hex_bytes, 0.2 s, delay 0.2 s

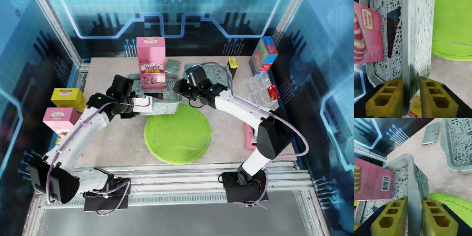R 22 732 558, -51 63 58, 78 62 2, 19. L -156 716 455, 20 83 53, 6 52 -85, 22. Camera 931, 2 87 48, 100 -2 0

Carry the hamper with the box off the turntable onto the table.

8AD7569AC7FC8137FAFFF6826CA8C48097E5832FFF
